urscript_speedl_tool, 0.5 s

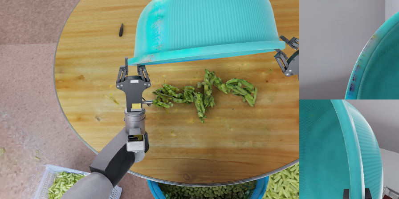R 202 562 432, -70 -50 51, 72 -54 44, 18. L -151 561 430, 14 -82 56, 98 21 6, 22. Camera 857, -16 86 49, 98 19 0

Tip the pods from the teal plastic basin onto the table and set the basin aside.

speedl(in_tool([0.049, 0.008, 0.006, -0.01, 0.16, -0.15]), a=5) # right
rq_move(255) # right
speedl(in_tool([0.045, -0.012, 0.016, 0.04, 0.22, 0.03]), a=5) # left
rq_move(255) # left
